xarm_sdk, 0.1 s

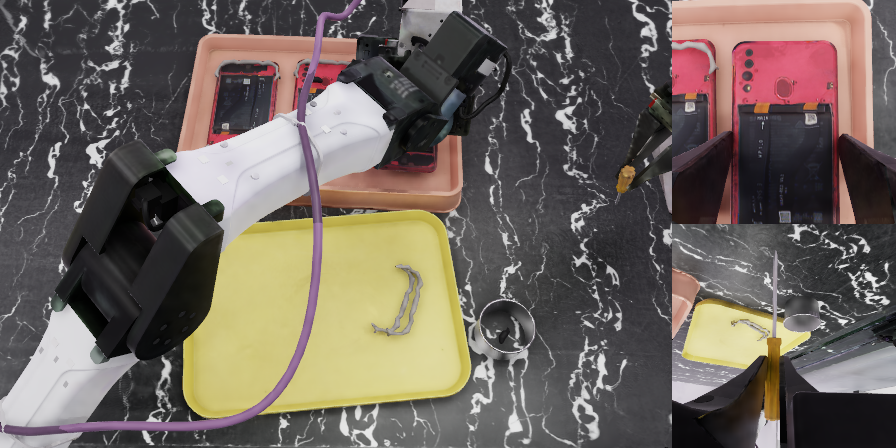R 322 -301 157, -14 19 -97, -82 -57 1, 10. L 475 -90 62, 78 -4 -62, -6 -100 -2, 81. Camera -6 -7 710, 44 0 -90, 1 -100 0
right.set_servo_cartesian([322.5, -300.9, 157.1, 179.6, 13.8, -55.5])
right.set_gripper_position(99)
left.set_servo_cartesian([474.5, -90.1, 62.4, -177.8, -51.5, -5.4])
left.set_gripper_position(766)

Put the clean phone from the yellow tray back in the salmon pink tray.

right.set_servo_cartesian([322.2, -300.9, 157.2, 179.6, 13.8, -55.4])
right.set_gripper_position(0)
left.set_servo_cartesian([475.7, -90.4, 73.3, -179.2, -52.6, -4.0])
left.set_gripper_position(583)
